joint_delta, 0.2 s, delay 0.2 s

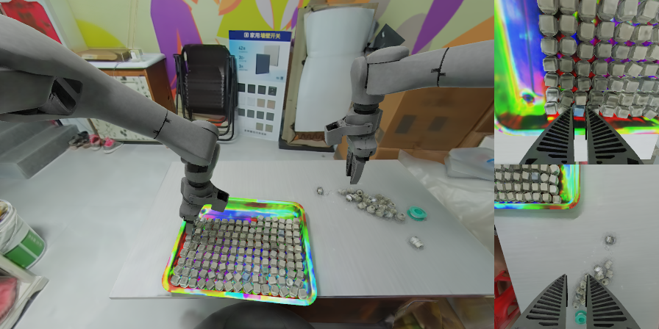R joints 59 -47 -119 -92 13 -46 78, 547 -324 203, -1 -18 -98, 100 -9 0, 33. L joints -55 26 135 -106 -52 59 -33, 453 223 47, 2 26 -97, -100 6 0, 21. Base. Camera 50 26 654, 78 0 -63, 0 -100 0

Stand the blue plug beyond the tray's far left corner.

R500500500500500500500501 L496487514509480486514501 B500500500
